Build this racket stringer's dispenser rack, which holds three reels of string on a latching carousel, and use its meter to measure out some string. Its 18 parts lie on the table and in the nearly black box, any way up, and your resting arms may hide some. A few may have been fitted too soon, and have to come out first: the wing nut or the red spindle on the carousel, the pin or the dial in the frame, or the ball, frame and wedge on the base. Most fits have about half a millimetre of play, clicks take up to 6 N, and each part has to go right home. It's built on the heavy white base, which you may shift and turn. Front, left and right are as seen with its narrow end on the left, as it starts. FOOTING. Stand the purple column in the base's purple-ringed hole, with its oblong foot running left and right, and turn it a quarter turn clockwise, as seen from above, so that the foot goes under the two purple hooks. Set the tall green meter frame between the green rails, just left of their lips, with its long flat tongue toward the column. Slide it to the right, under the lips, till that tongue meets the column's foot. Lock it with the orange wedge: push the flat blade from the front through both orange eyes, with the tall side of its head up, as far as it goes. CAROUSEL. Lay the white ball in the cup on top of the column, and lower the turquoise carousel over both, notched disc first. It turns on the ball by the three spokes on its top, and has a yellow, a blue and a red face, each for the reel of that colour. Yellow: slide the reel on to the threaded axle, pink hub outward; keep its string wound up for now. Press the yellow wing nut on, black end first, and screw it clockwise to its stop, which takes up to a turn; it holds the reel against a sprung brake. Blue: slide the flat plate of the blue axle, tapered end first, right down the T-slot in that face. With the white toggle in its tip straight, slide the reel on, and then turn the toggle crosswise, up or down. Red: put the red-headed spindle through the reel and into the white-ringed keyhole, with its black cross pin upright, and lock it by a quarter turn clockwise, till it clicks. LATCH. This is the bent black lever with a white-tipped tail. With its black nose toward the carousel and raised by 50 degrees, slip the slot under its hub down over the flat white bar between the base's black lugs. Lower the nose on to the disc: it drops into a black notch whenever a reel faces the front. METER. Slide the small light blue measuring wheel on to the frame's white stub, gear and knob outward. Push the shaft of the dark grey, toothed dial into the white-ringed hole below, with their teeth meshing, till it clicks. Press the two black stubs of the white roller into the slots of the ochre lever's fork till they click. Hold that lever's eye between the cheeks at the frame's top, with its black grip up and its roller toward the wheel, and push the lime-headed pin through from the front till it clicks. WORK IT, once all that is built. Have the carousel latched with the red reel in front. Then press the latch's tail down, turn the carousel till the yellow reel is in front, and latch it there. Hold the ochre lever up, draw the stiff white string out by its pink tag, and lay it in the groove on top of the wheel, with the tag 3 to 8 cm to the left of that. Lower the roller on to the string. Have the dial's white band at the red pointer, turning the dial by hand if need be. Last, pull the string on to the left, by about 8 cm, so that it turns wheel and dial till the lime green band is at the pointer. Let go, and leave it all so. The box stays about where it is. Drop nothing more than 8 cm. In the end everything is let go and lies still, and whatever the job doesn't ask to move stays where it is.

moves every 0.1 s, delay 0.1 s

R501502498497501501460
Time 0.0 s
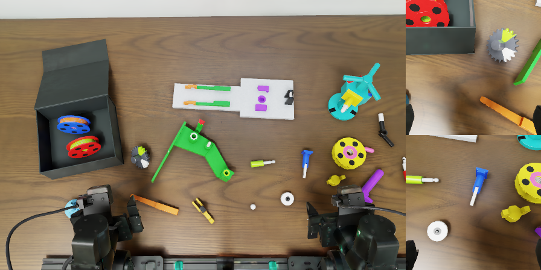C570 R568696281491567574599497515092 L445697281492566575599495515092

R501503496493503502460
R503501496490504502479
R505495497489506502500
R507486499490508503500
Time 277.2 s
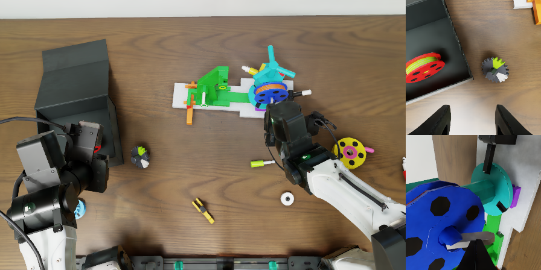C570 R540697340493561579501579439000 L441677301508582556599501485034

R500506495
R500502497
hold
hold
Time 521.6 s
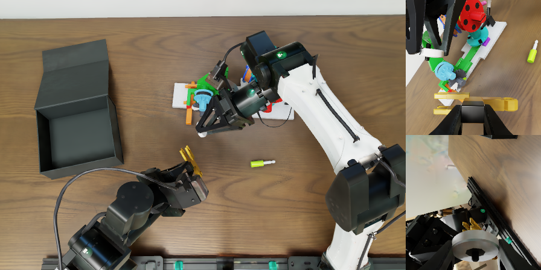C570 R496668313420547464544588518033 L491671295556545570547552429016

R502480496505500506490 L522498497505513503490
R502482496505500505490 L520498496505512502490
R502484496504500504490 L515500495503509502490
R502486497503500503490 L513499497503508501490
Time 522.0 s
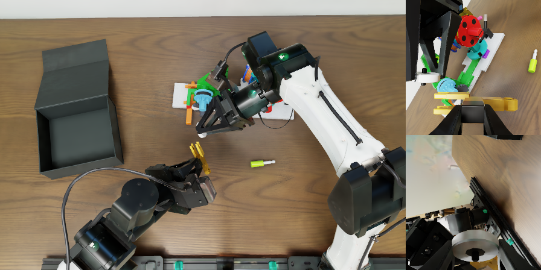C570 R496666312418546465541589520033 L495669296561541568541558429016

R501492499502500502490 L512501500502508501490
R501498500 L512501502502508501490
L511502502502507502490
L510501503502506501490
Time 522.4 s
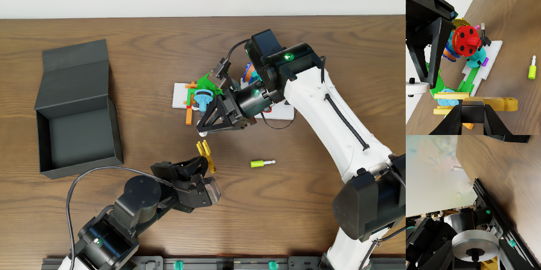C570 R496663312417544466539589522033 L498668297565539566536560429016

L509500503502506501490
L506501501501505501490
L505500499501504500490
L505499499501503500490
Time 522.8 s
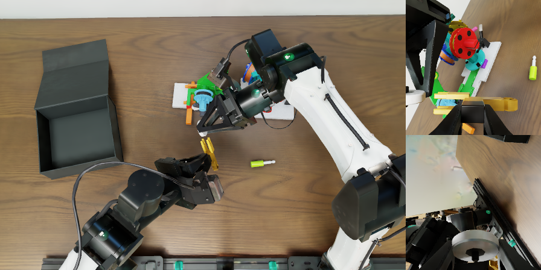C570 R496663312417544466539589522033 L500669298566539564533561428016

L504500499
L503501498
L503501498
L503501499
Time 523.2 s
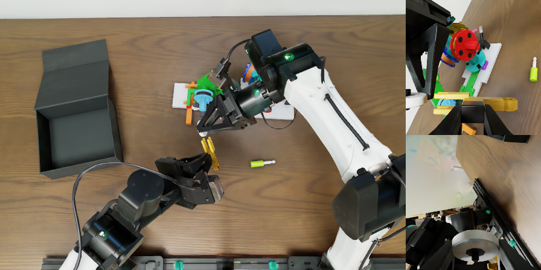C570 R496663312417544466539589522033 L500669298567538564533562429016

L503501499
L502500499
hold
hold
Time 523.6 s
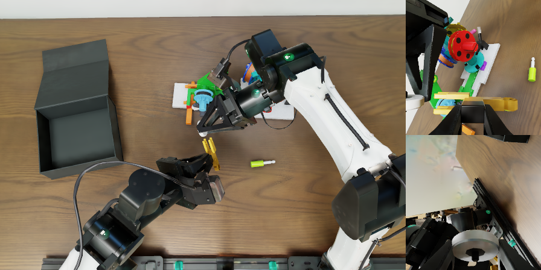C570 R496663312417544466539589522033 L501669298567539563532562428016

R501502500
R502505500
R503507501500501501490
R502505501
R501502501
hold
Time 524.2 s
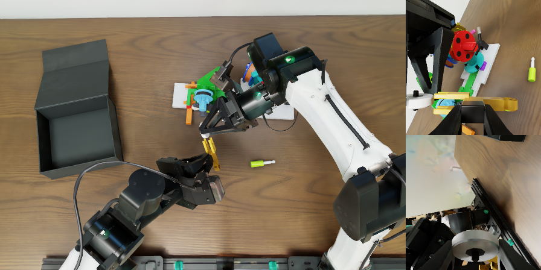C570 R498665312417544466539590521033 L501669298567539563532562428016

R499498501
R499498501
R499498501
hold
hold
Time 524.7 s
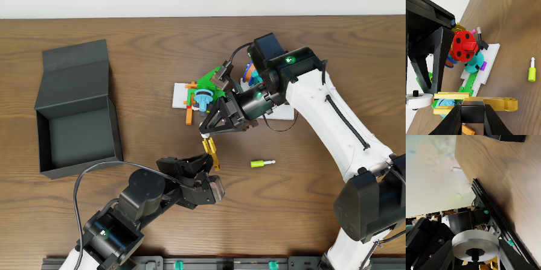C570 R498665312417544466539590521033 L501669298567539563532562428016

hold
hold
R497500496500499500490
R495501492500498499490
R493502489
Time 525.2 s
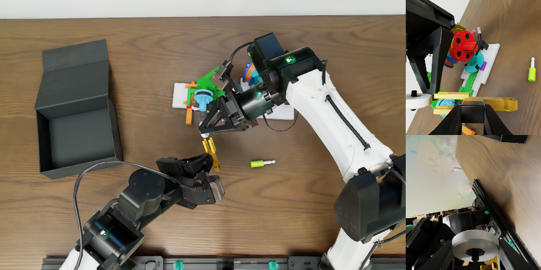C570 R497665312417544466538590522033 L501669298567539563532562428016

R493503489499498498490
R496503492498499498490
R500503498498500498490
R503503502498501498490
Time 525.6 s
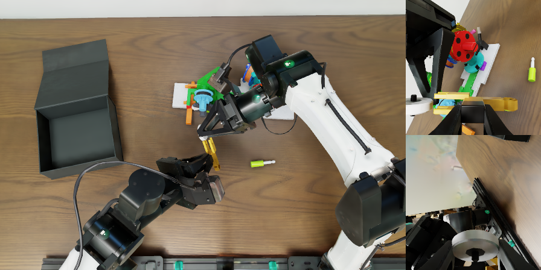C570 R497665310417544466537590524033 L501669298567539563532562428016

R504503502498502498490
R503503502498501498490
R502503501498501498490
R501503500
R500503500
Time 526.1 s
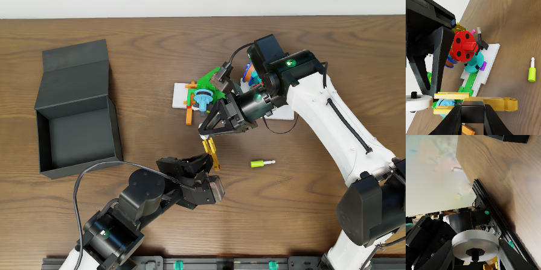C570 R497665311416544467537590523033 L501669298567539563532562428016

R501503499498501498490
R501503499498501498490
R501503499498500498490
R501503500
R500503501
R499502502
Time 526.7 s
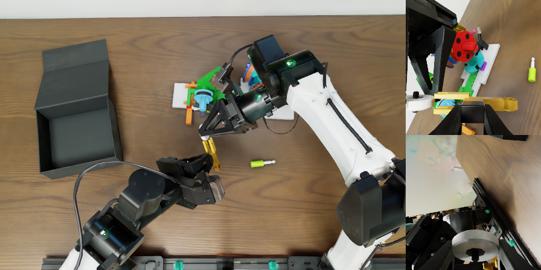C570 R497665310417544466538590522033 L501669298567539563532562428016

R499502502
R499502501
R499501501
hold
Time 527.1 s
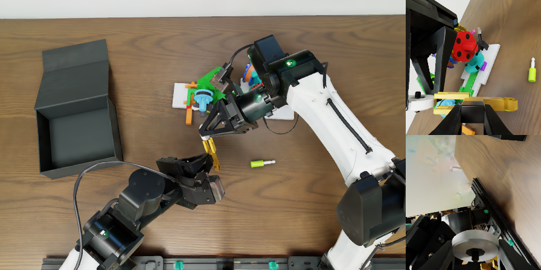C570 R498665311417544467539589522033 L501669298567539563532562428016

hold
R499501502
R499501502
hold
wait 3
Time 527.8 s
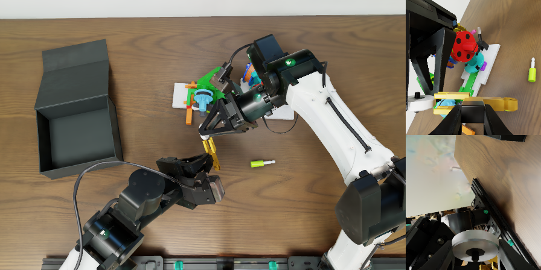C570 R497665311417545466539589522033 L501669298567539563532562428016

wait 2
R499500498
R499499496
R501502494
R503503492
R503504492
R502502492
R503501493
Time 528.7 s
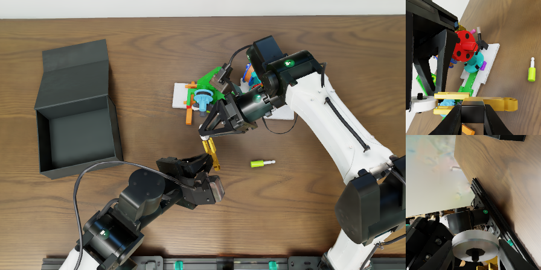C570 R497666311417544466539590522033 L501669298567539563532562428016

R503500493
R503500493
R503500492
R503500494
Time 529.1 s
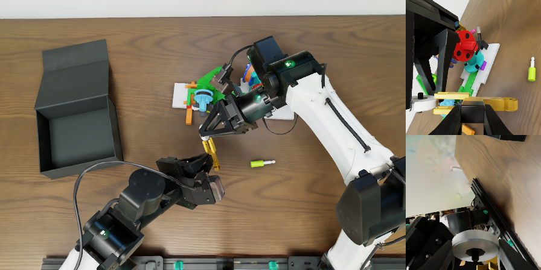C570 R498666310417544466538590522033 L501669298567539563532562428016

R501500496
R500498498
R500497499
R499497500
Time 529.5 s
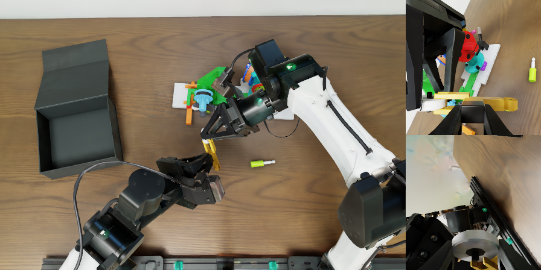C570 R498667309417545466540589521033 L501669298567539563532562428016

R499497500
R499498500
R499498500
R499498500
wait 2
R499500498
R498501496
R498501495
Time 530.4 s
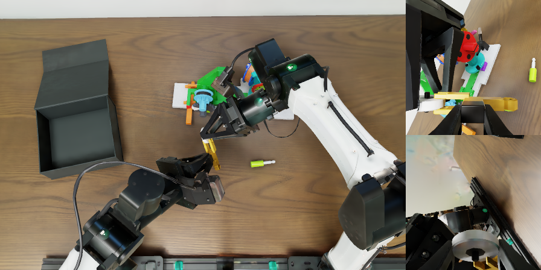C570 R498666309417545467539589522033 L501669298567538563532562428016

R499502496
R500503497
R500503497
R499503497
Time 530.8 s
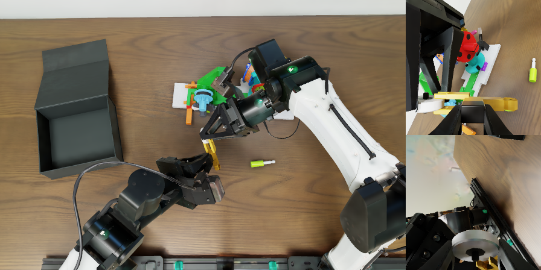C570 R498666309417545468539589523033 L501669298567538563532562428016

R500503497
R500503497
R499502497
R499502498
R499501498
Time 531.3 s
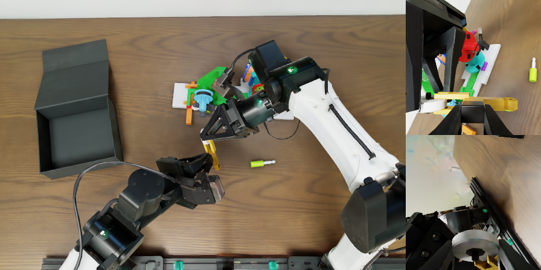C570 R498667309417545467539589522033 L501669298567539563532562428016

R499501498
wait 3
R501502499500501501490
R503503499
R504504497
R504505495
R504507493 L499495503502499499490
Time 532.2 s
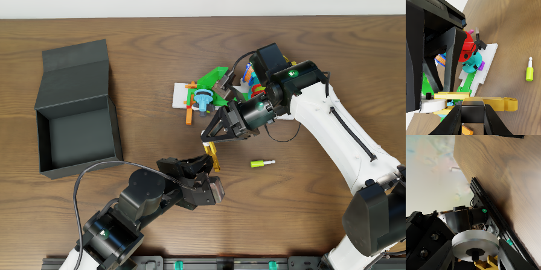C570 R498667308416544468539589523033 L501670298568540562531561427016

R503509491498500499490 L498492504503498498490
R502510492497500498490 L498489505504497498490
R501507494497500498490 L497488506504497498490
R500506495498499498490 L497487506504497498490
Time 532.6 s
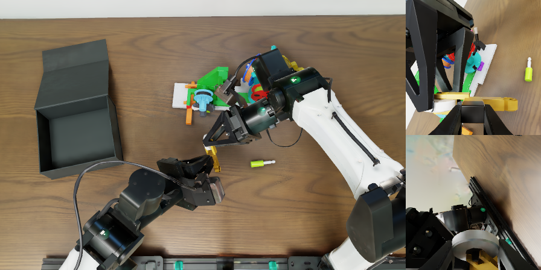C570 R499669306416544468539590522033 L501670298568540562531561427016

R500504497 L498488505504498498490
R499503499 L498488505504498498490
R499503499 L498488504504498498490
R499503499 L498488505504498498490
R499502499 L498488505504498497490
R500501500501500499490 L499501501501499499490
R500499502 L499512497498500501490
R500498503502500500490 L499520495497501502490
R501497504 L499525494496501503490
